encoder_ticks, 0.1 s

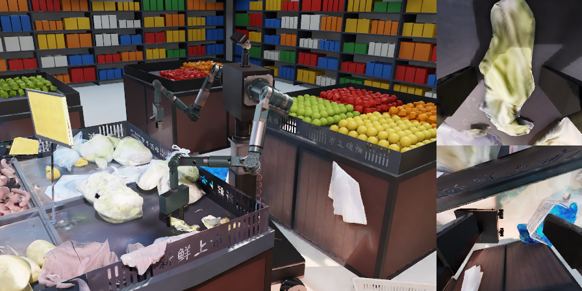R joints -70 72 100 -113 16 134 -5, 477 -426 190, 2 -3 -100, 1 -100 3, 80. L joints -115 -61 131 -82 -38 85 26, 562 456 12, 1 0 -100, -83 -56 0, 75. Torso joints 168. Base. Camera 855 1997 950, -29 -89 -34, -95 31 0
1254,2871,3185,766,2231,3569,1995,80,740,1356,3538,1111,1619,3018,2342,75,168,0,0,2048

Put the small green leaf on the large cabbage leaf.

1254,2871,3185,766,2231,3569,1995,80,744,1359,3538,1102,1620,3020,2338,70,168,0,0,2048
